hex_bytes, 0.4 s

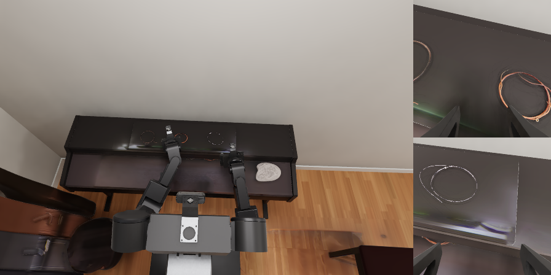R 146 1204 580, -12 61 78, 99 0 15, 79. L -181 1204 662, -19 70 69, 97 0 26, 48. Camera 1363, 1 87 49, 100 -2 0

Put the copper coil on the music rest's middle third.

80080080080080080032265067564373E94A8C5325
